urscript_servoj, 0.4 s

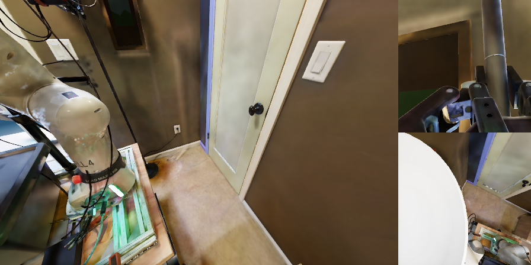R joints 30 -25 49 -115 -2 149 26, 641 -78 1326, 70 -39 -60, 48 88 -1, 18. Camera -419 -138 1221, 69 -41 -59, -52 -85 -1
servoj([0.5203, -0.4327, 0.8556, -2.0126, -0.0395, 2.5981, 0.4553])
rq_move(200)

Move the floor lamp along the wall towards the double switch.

servoj([0.6236, -0.3951, 0.7730, -2.0379, 0.0185, 2.6720, 0.3044])
rq_move(255)
